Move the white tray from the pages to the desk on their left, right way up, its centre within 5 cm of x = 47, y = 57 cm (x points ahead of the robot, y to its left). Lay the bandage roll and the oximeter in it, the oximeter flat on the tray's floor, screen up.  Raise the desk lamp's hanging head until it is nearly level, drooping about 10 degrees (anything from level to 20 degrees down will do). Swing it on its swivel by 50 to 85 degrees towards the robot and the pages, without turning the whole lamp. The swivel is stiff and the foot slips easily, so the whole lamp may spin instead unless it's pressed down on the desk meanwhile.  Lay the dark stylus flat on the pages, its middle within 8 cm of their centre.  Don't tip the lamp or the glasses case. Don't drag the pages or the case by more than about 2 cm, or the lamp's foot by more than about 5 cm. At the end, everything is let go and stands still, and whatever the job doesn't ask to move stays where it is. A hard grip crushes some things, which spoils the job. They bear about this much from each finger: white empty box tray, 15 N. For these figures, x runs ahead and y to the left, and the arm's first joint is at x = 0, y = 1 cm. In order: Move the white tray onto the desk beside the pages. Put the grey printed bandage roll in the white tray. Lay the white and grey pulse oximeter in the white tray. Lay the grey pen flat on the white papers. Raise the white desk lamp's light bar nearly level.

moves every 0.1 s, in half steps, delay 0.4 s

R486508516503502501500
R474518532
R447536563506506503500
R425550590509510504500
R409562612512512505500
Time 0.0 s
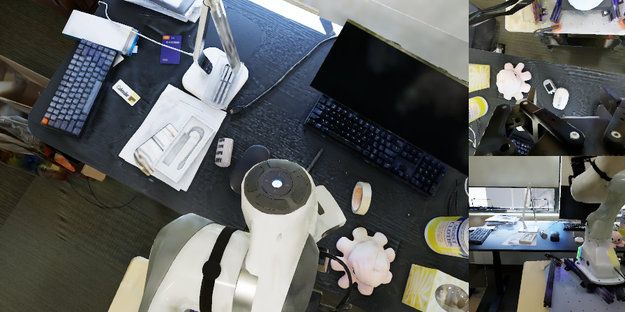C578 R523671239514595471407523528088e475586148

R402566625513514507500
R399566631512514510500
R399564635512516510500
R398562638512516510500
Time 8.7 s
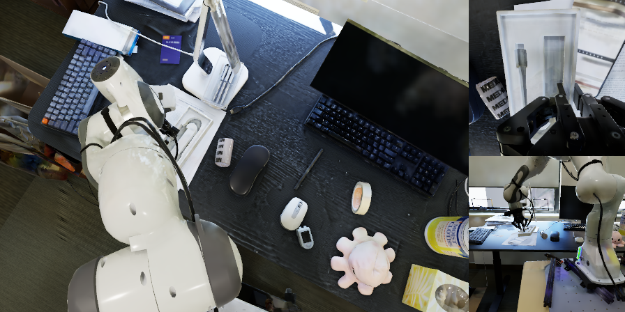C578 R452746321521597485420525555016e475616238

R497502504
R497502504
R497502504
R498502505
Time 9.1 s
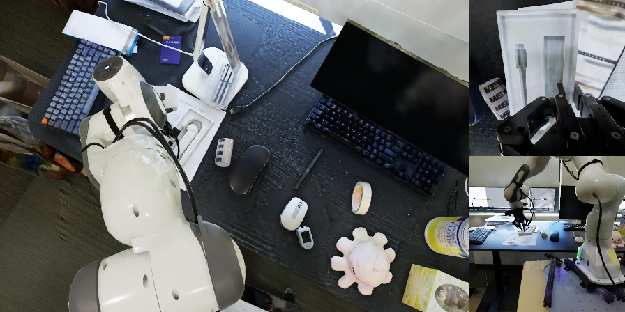C578 R452745320520597484420525554016e476615237

R498502505
R498502505
R498502505
R472490510504500503500
R443478516505498506500
R408468523506494508500
R384462528507492510500
R368470532507492510500
R362482533507492510500
R361498536505494509500
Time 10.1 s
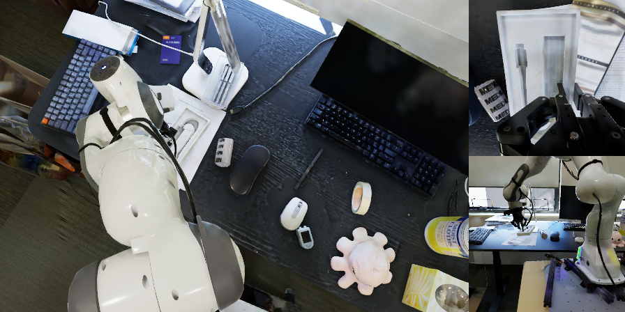C578 R448744321517597485419523554016e475615237

R360510538505496509500
R364526541505498509500
R365534540504498507500
R376552539
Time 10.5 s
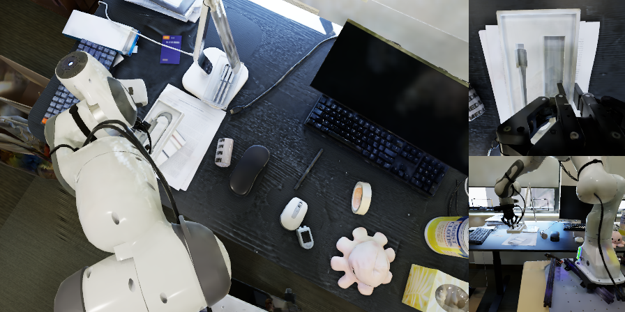C578 R429738324511599491414514549016e471616236

R387566538
R411578532
R430584530496506497500
R457578526497506495500
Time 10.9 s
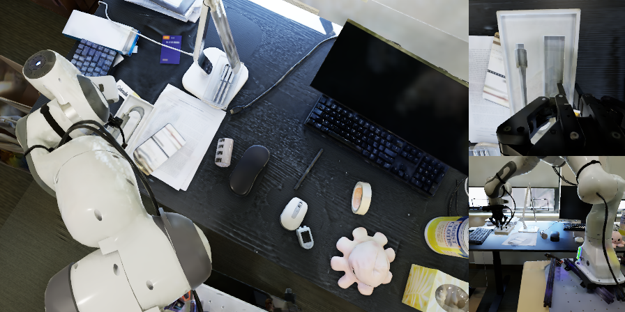C578 R411738327506600495412508546016e465621238

R478570523499506494500
R491558518499506494500
R498548514501504493500
R499532512501504493500
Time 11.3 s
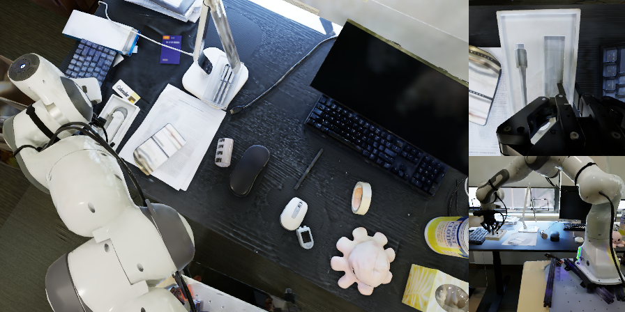C578 R396746330503600495411505545016e458634242

R500520509501502493500
R500512509503502492500
R501510506503502492500
R501510506503502492500
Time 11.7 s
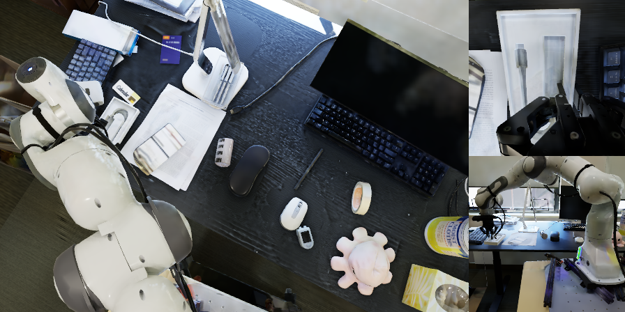C578 R393756331502600493411505546016e455644244

R503510505503502492500
R502510504501502493500
R502508504501502493500
R502504504
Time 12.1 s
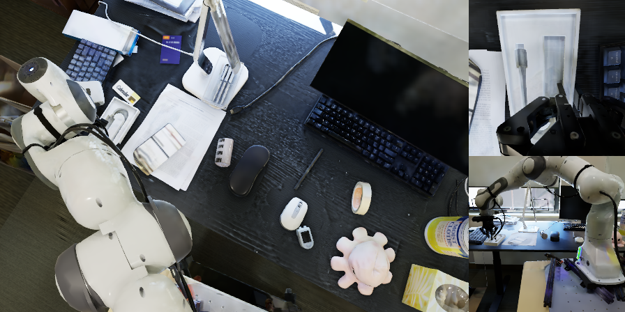C578 R393756332502600494411505546016e455645244

R503500505
R505500504
R504498503
hold
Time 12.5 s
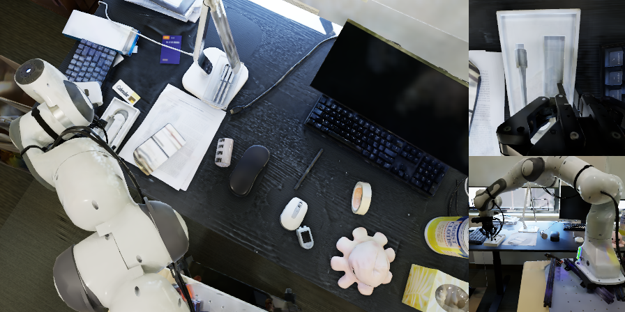C578 R392758332505600494412507547016e453647244

hold
hold
hold
hold
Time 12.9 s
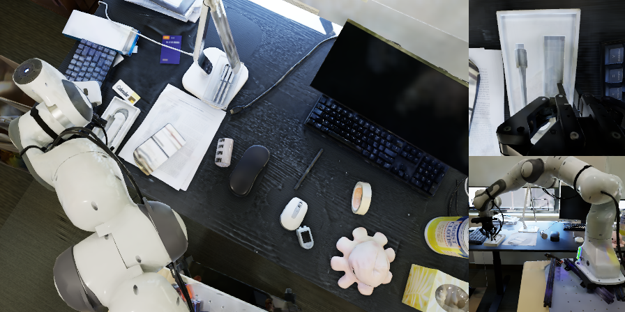C578 R393758333506600495412508547016e453648244

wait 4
R500508496
R501516493496500497500
R499516494
R498512496
R495508503500500500514
R493502504500500500514
R493502504500500500511
R493502504
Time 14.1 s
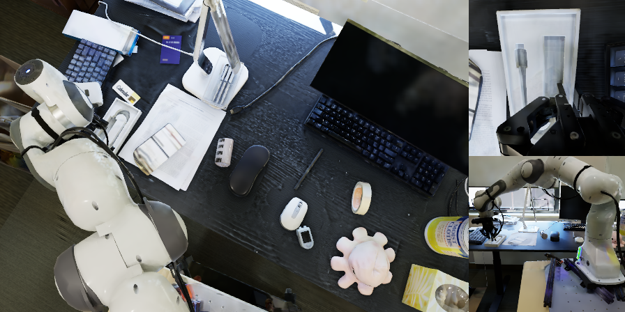C578 R394759332507599493412510547016e453649244

R493502504
R494504501
R496502502
hold
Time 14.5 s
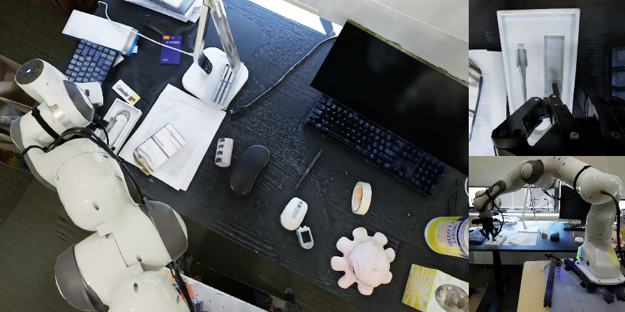C578 R394759332507599493412510547031e453650244

hold
hold
hold
R502472499
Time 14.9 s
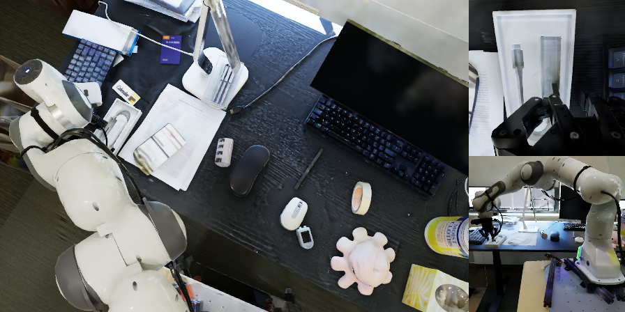C578 R393760332507599493412510547031e452651244

R504444498
R531408491501496502500
R561380482501494502500
R610384464499490503500
R646400447499486503500
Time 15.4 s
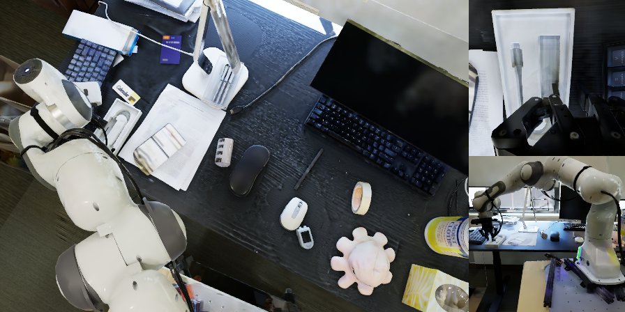C578 R393759333507599493412510547031e452650244

R671432434500482504532
R682458422500478504532
R685476414501476506529
R681484411501476506520
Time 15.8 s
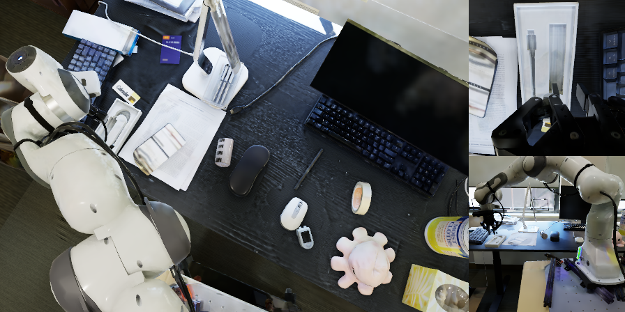C578 R399746335507600495412509546031e457639243

R679486410502478508511
R675484412504478507500
R672482416504480507500
R669482417505480509500
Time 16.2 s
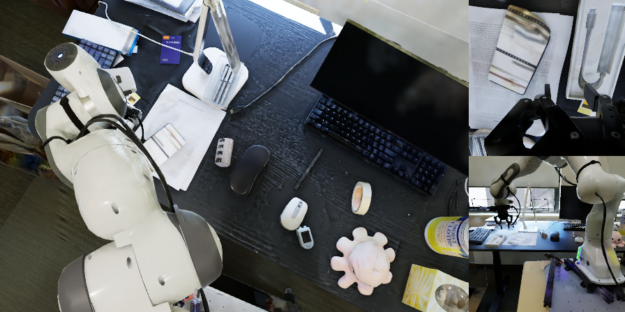C578 R424740332507600496408508539055e470621239

R665482419505480509500
R662484421505480509500
R654484423505482509500
R645484428506482511500
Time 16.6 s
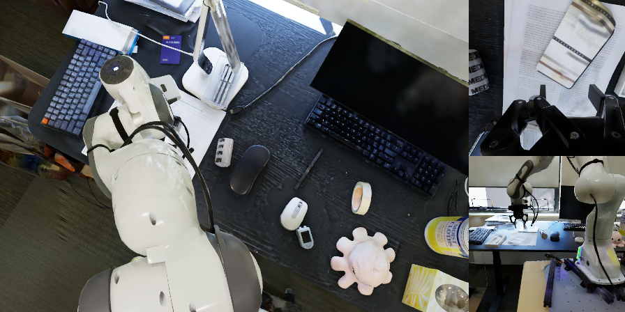C578 R451739325506600497405506530062e482609233

R615486436505486509500
R591486444506488508500
R547488456505492506500
R516490465505494506500
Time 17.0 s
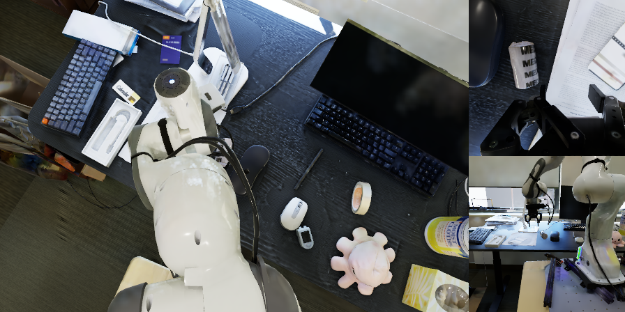C578 R474739320504600497403505522062e491603228

R496490471505498504500
R493490474505498504500
R496492475505500504500
R499492476505500504500
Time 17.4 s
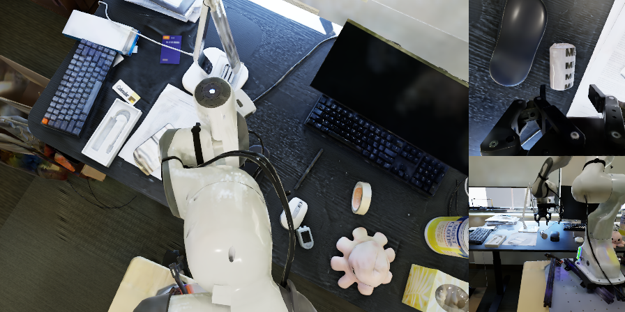C578 R491738315502600498401503516062e497600223

R502494474
R503498476
R502502481
R499504489
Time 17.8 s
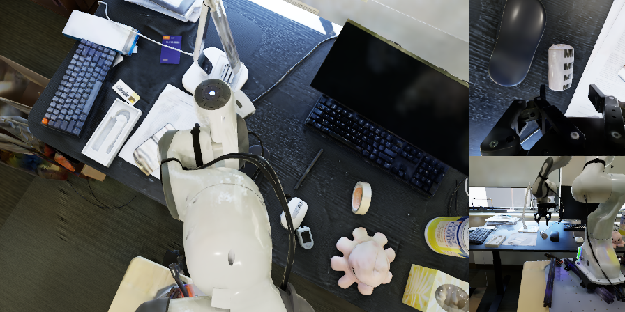C578 R490737314501600499401501515062e497599222

R496504497
R497504504
R498502505
R501502506
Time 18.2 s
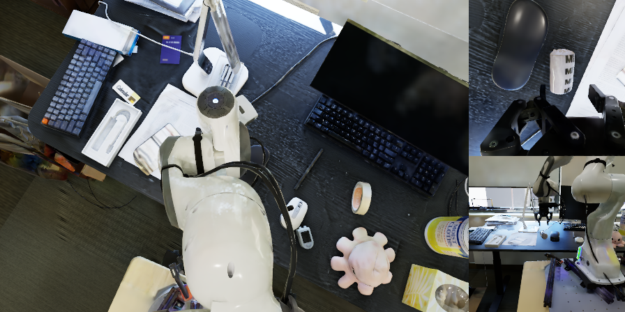C578 R491736311500600500401500515062e497597220

R501502506
R501502506
R501502506
R501502506
R501502506
R500502504
R500504504
R499504503
R499504503
hold
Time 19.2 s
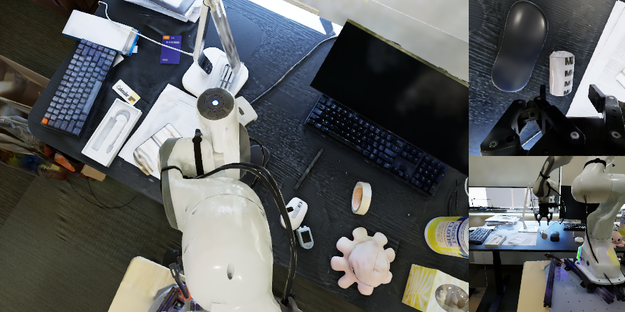C578 R491736311500600500401500515062e497597219

hold
hold
hold
hold
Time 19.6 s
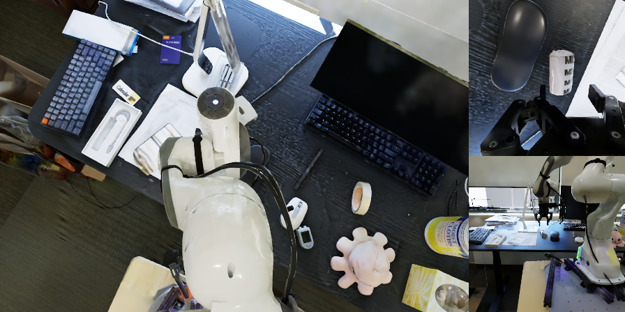C578 R491737311500600500401500515062e497597220

hold
R499524498
R499548498
R499574498
R501594502
R505588504
R505576506
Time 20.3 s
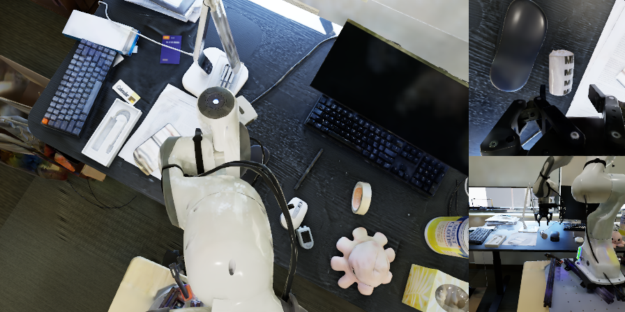C578 R490738311500600500401500515062e498598221

R505554509
R504538512504502495500
R504530512504502495500
R503528510503502494500
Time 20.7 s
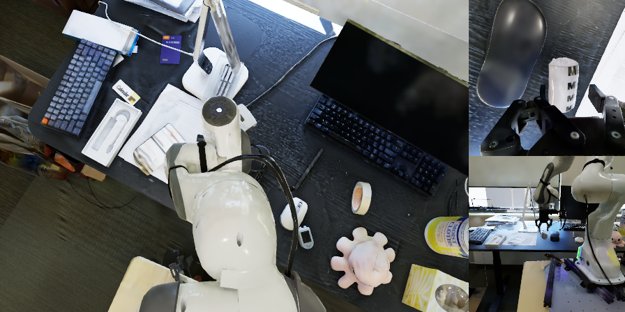C578 R490748310498600499401498514062e499602226

R505520509503502494500
R504514507503502494500
R504508507503502494500
R505504506503502494500
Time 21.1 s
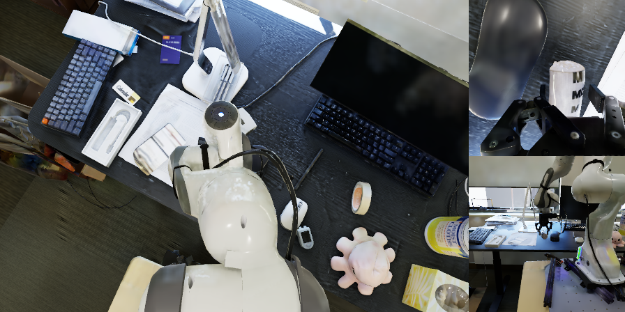C578 R490755310497600498401498514062e500606230

R505502506504502495460
R505502506504502495460
R504502503503502496460
R503502501503502496460
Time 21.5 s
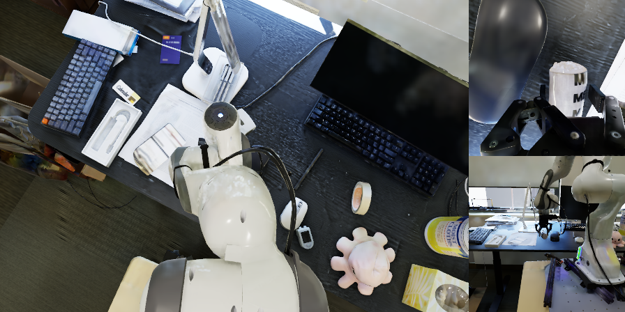C578 R490758310498600498401498514062e500608232

R501502497501500497460
R501502497500500500460
R500502496500500500460
R500502496
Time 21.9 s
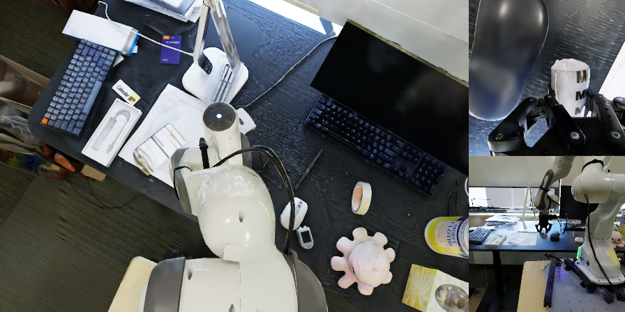C578 R490758311499600500401499514041e499608232

R500502496
R500502496
R500502496
R500502496
R500502496
R500502496
R500502496
R500502496
R500502496
R500502496
R500502496
R500502496
R500502496
R500502496
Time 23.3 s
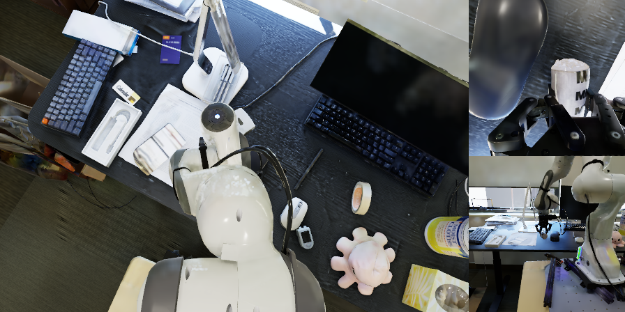C578 R490758311500600500401500515041e499608232

R500502496
R500502496
R500472496
R498442496
R464404500498504501490
R431370502498508501490
R383368500496512502490
R349380499496514500490
R328414499496516500490
R321442502494520501490
R321466511494522501490
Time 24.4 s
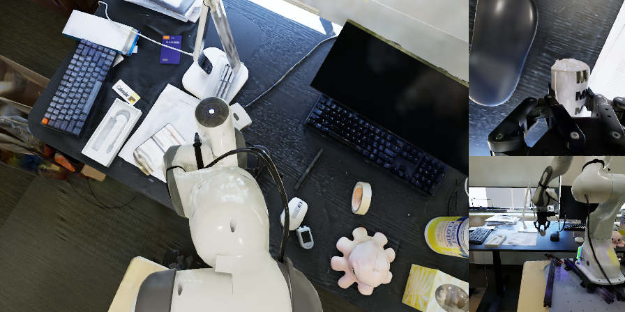C578 R486749314500600502401500516041e496604229

R325476518495522503490
R324484525495522503490
R323490528494522501490
R322494531492522502490
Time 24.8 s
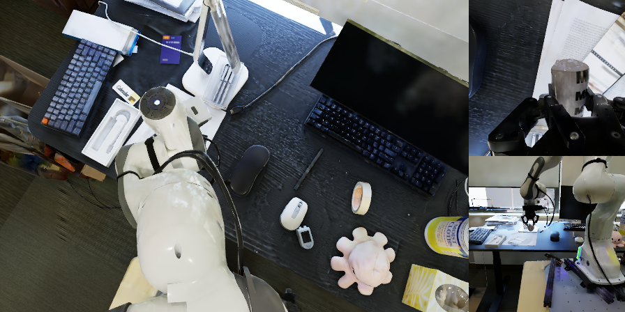C578 R461738314501600503403500524041e487600224

R322494534494520501490
R323498537494522501490
R323500537495524498490
R348516538495520498490
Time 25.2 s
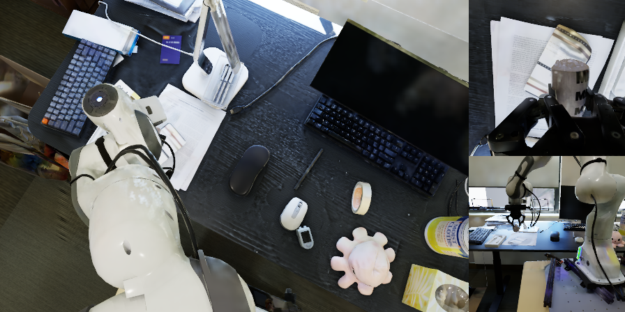C578 R434737315500600503406499534041e477603227

R372532535495514498490
R419550531495508498490
R457558529496506497490
R483550524
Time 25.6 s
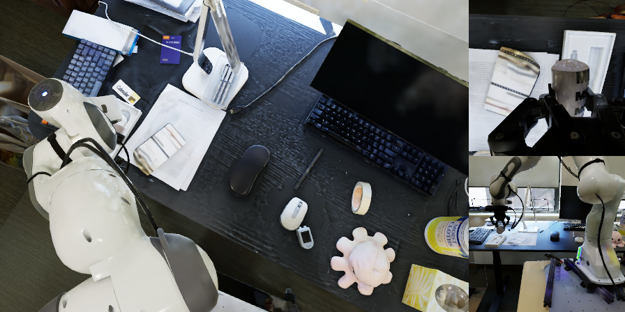C578 R407737318499600502410498543041e467611232

R493538522
R492524520
R490516519
R486504516
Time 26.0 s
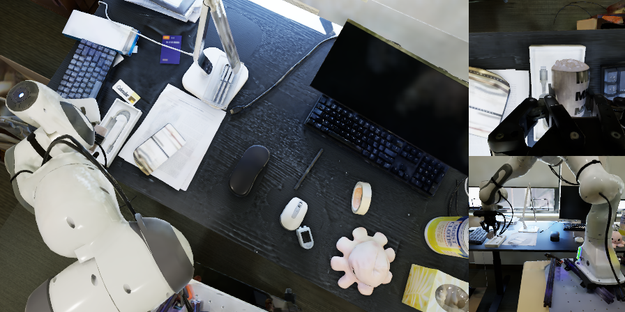C578 R395745319499600501412499547041e459621236

R488494515
R487490514
R489490513
R490490512
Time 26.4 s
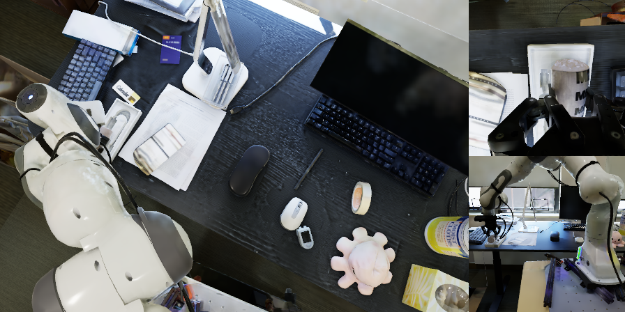C578 R395753320500600500412501548041e458626238

R490490512
R492490511
R495492507
R498494501
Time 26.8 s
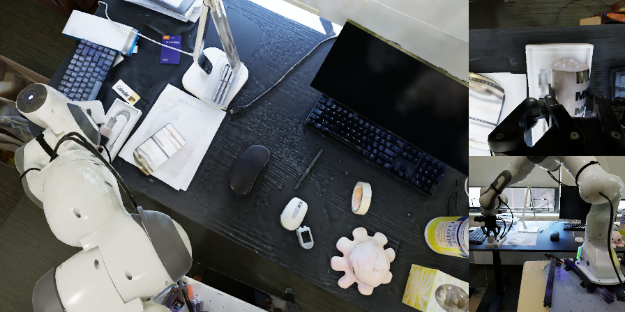C578 R395753321500600500412500548041e458627239

R501496497
R502498495
R502498495
R503498496
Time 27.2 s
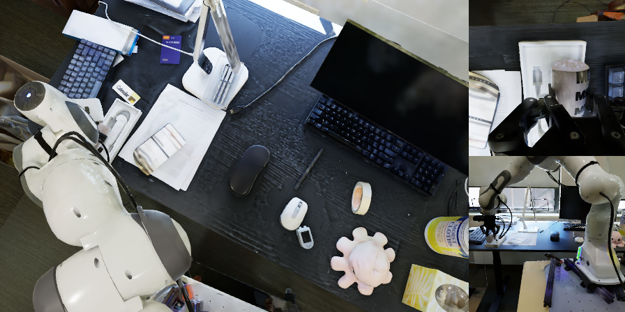C578 R393752322499600501412499548041e457628239

hold
hold
hold
R499506498
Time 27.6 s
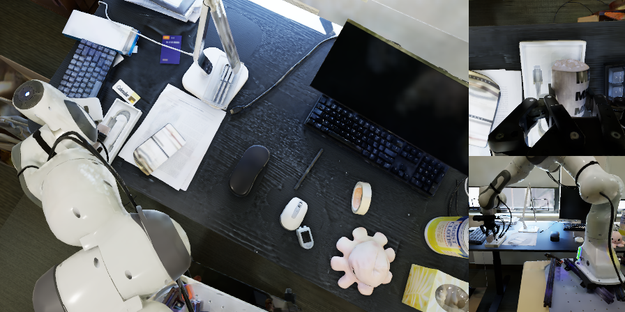C578 R394752322500600501412500548041e457628239

R499512498
R499512498498500501522
R500510500500500500522
R498506501500500500522
R499504503500500500515
R499504503501500502506
